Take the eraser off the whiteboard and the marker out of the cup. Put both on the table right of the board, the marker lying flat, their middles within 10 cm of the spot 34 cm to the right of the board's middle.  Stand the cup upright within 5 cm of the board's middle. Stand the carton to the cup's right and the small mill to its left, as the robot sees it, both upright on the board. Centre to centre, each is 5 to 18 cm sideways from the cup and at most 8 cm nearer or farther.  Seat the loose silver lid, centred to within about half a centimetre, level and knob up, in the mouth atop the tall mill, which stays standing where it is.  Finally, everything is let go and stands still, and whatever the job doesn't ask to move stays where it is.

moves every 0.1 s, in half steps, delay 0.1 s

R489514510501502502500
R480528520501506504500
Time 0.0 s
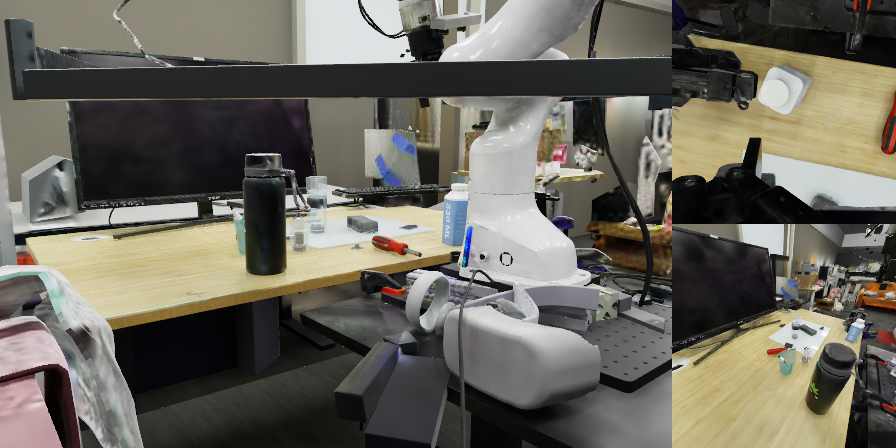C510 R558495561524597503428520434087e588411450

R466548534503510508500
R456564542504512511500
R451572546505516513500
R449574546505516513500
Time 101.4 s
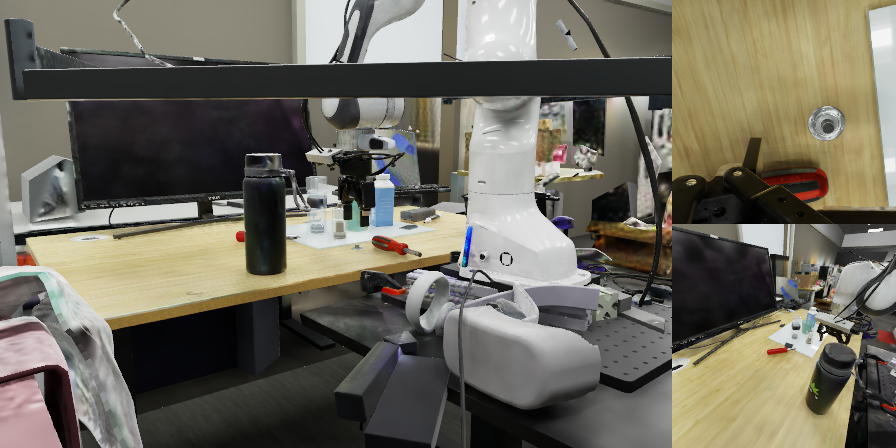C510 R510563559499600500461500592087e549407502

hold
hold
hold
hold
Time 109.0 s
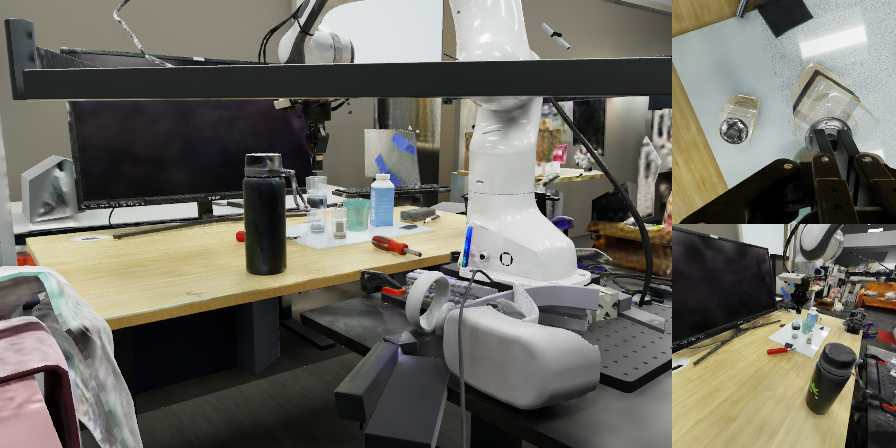C510 R486532604499600499469501595009e538414511

R492514514
R492514514
R493514511
R495510510
R496506508
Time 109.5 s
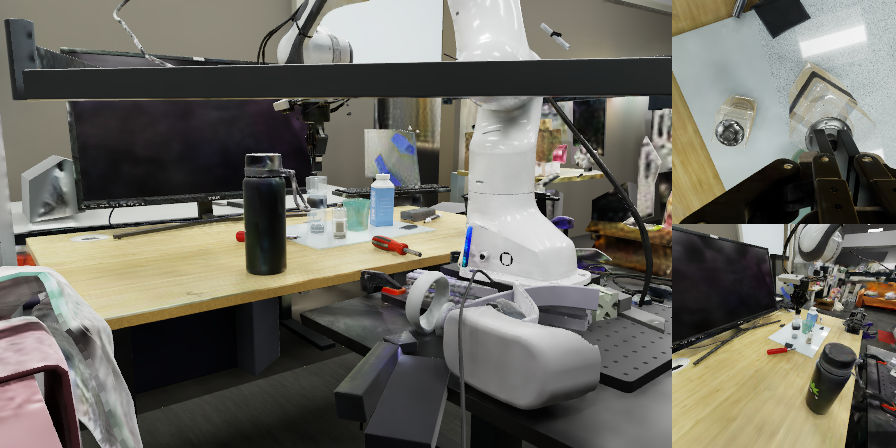C510 R486534605500600499469501595009e537415512

R498502505
hold
hold
hold
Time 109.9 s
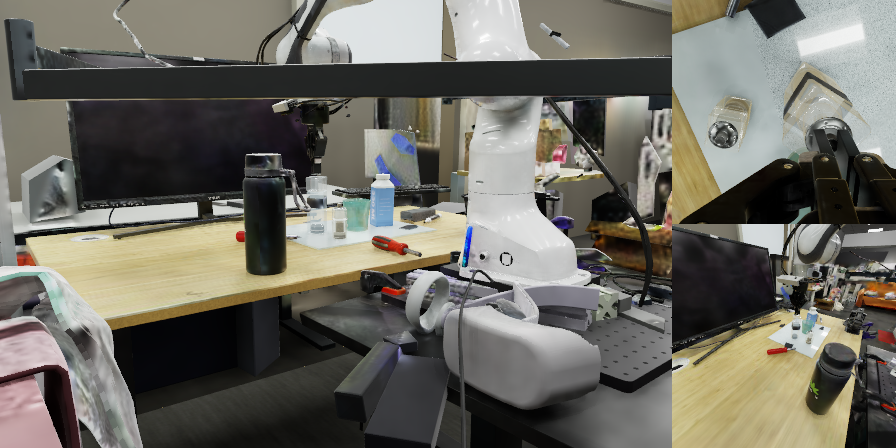C510 R485534606500600500469500595009e536415512

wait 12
R502504499
R504510499
R506514500
R504514501
R504512501
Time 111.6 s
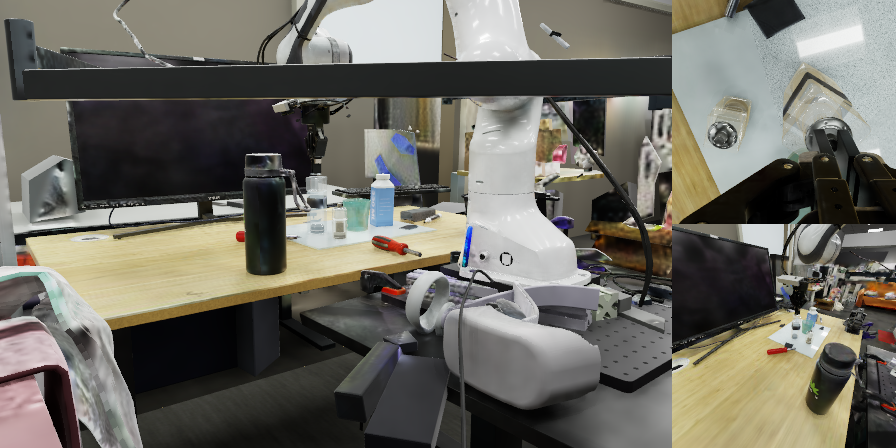C510 R486535606499600500469500595009e536415512

R503508501
R501508502
R501508502
R501508502
R501506502
R501506504
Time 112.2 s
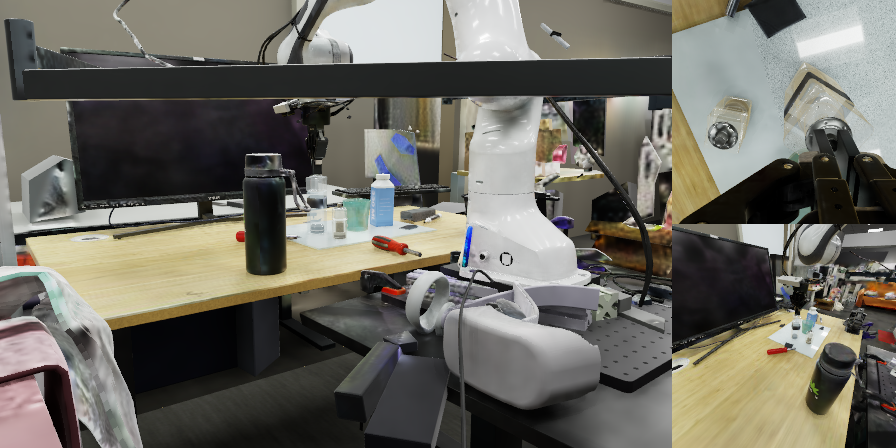C510 R486535606499600500469500595009e537415512

R501504504
R501504504
R499504503
hold
hold
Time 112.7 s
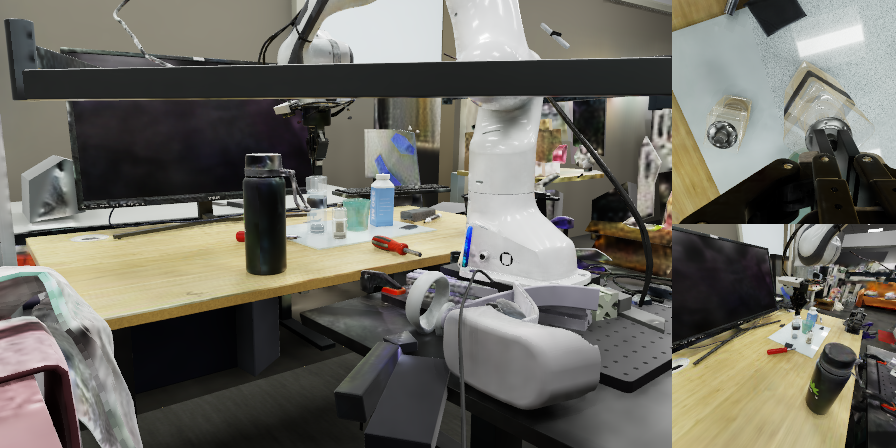C510 R486536606499600500469500595009e536416512

hold
hold
hold
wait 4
R499498503502500499535
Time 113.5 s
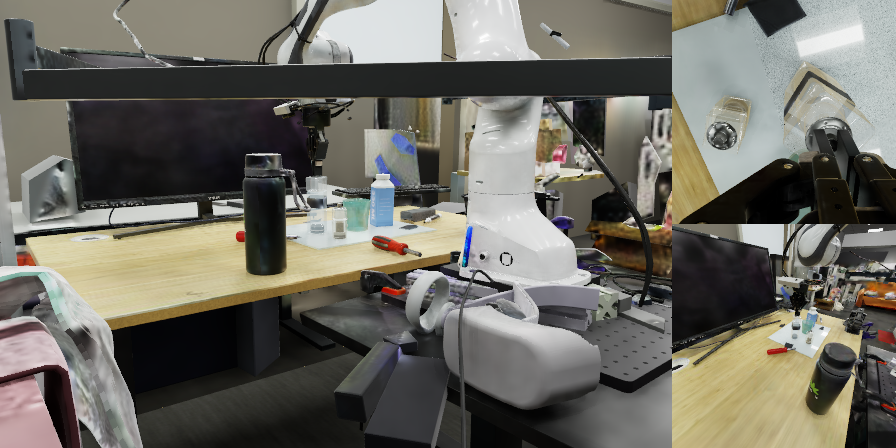C510 R486536606499600500469500595009e536416513

R500498500499500498535
R500500500499500498534
R500500500499500498524
R502500499499502498515
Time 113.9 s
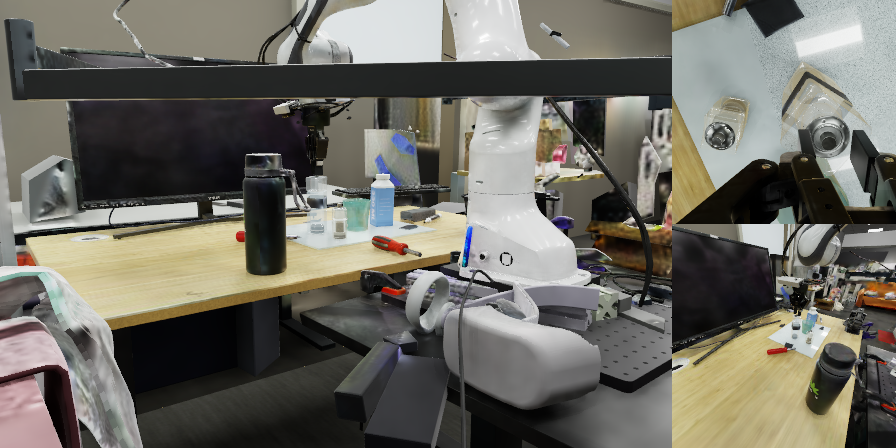C510 R486536606499600500469500595038e536416513

R501500497499502498506
hold
hold
hold
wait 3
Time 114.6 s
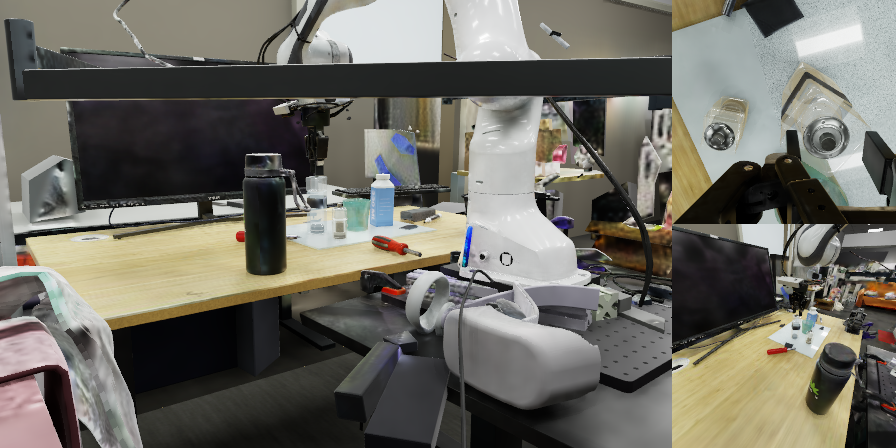C510 R485536606499600500469500595044e536416513

hold
hold
R504500501
R505500502
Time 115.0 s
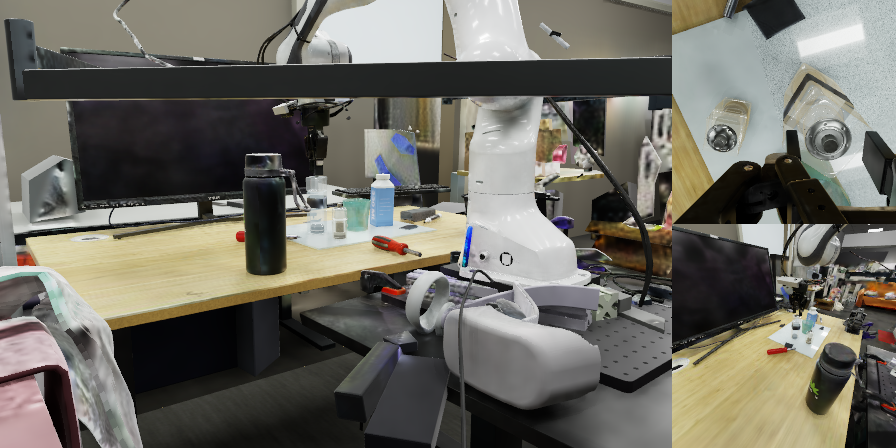C510 R485536606499600500470500595044e536416513

R505500502
R503500503
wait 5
R500486500
R500470500
R501448497500500500514
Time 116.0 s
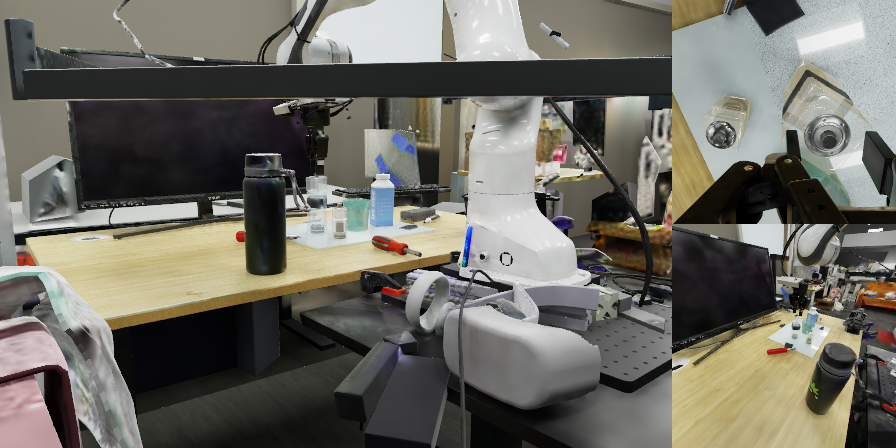C510 R486535607500600500470500595044e536416512

R502428493501500502514
R506416483501500502526
R510408475499500504517
R515408465499500504529
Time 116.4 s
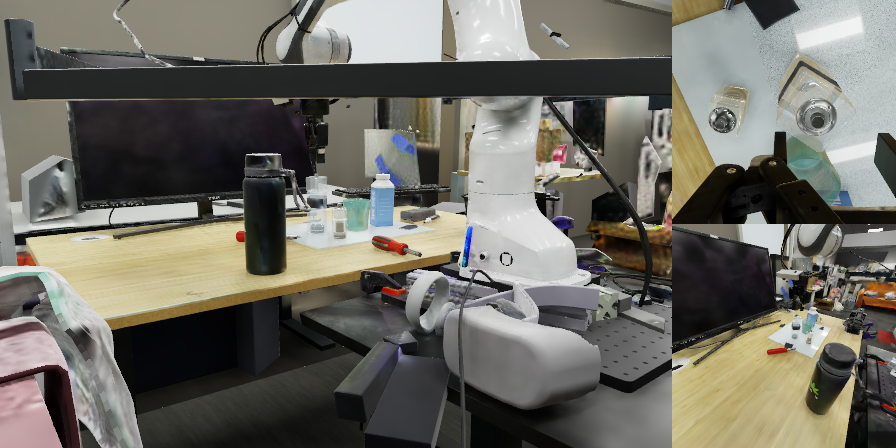C510 R486526607502600501470500595065e539414510

R519412459499500504521
R517438464499500504512
R512464468
R507488474
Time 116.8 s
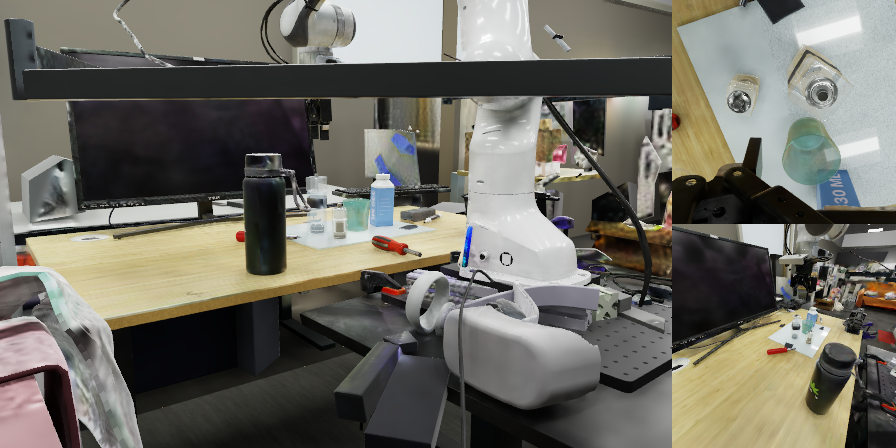C510 R488514605501600501470499595087e545410507

R506500476
R505502479
R503498484
R500494489
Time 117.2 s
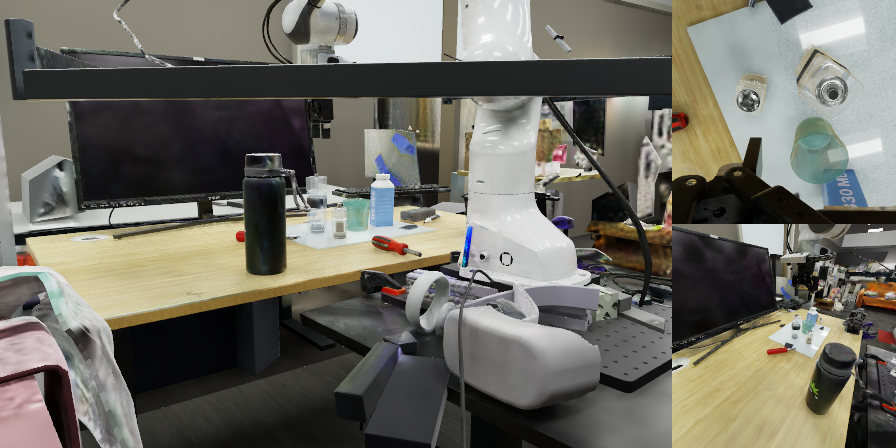C510 R489515603501600499470501595087e547409506

R499494496
R498496501
R498500505
R498502505
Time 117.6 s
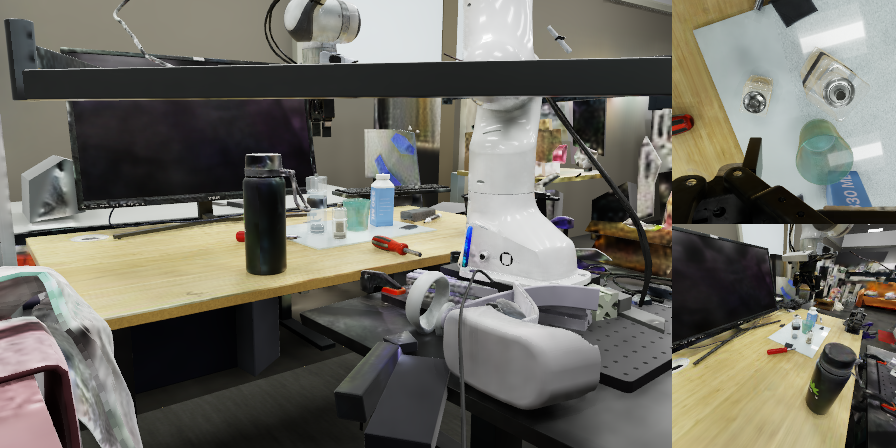C510 R489514601500600500470500595087e548408505

R498504505
R498504505
R498502505
R497502503
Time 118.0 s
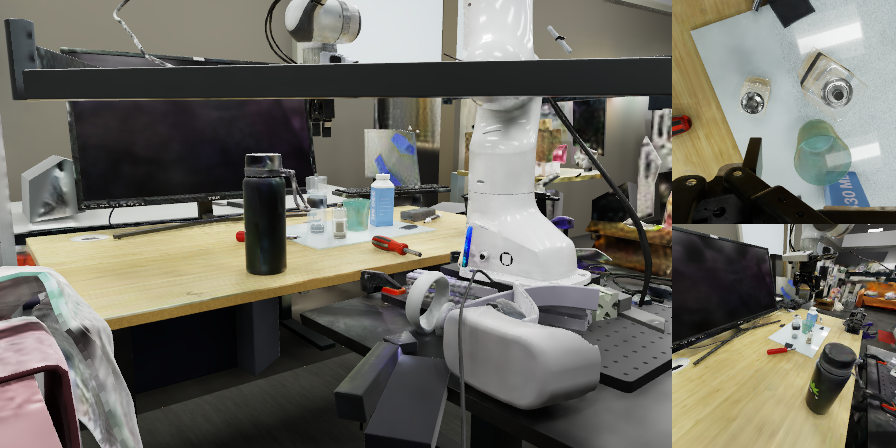C510 R489514602499600500470500595087e548408505

R497502503
R499502503
R499502503
R499502504
R499502504
R499502504
R499502504
R498500505
R497500503
R497498503
hold
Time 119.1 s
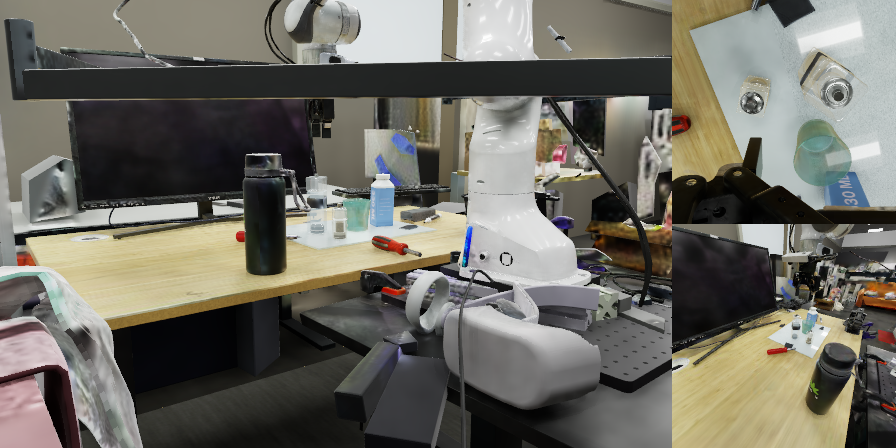C510 R489515602500600500470499595087e548409505

hold
hold
hold
hold
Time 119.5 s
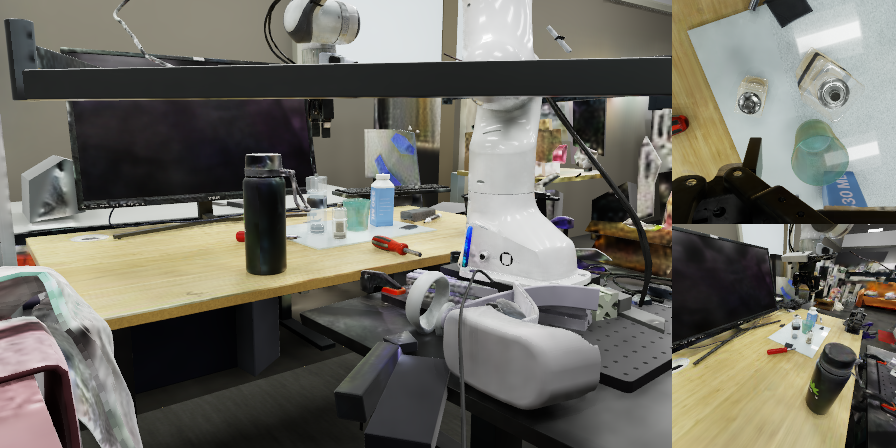C510 R489514602500600501470499595087e548409505

hold
hold
hold
hold
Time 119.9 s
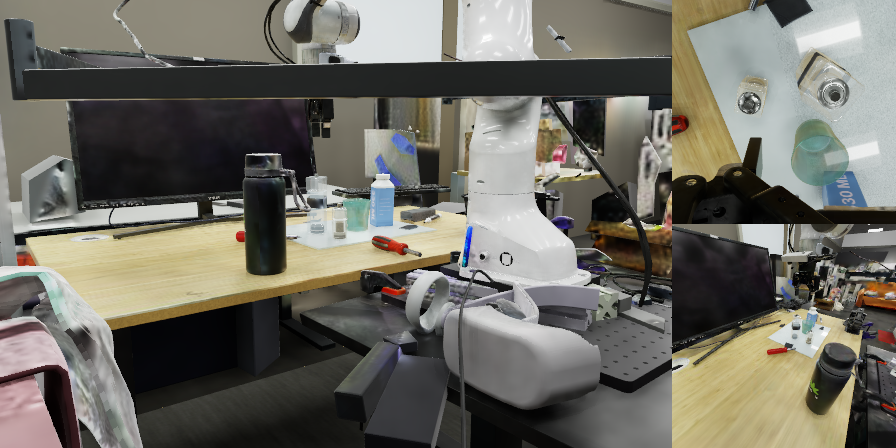C510 R489514602500600501470499595087e548409505

hold
hold
hold
hold
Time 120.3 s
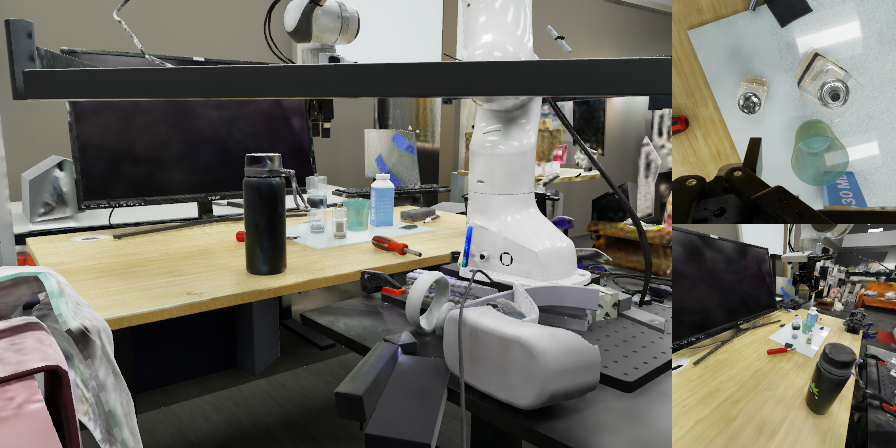C510 R489514602500600501470499595087e548409505

hold
hold
hold
hold
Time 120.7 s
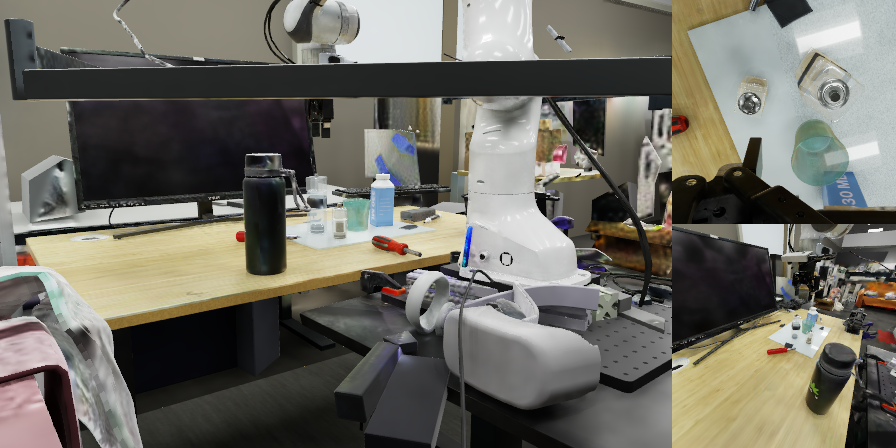C510 R489514602500600501470499595087e548409505

done
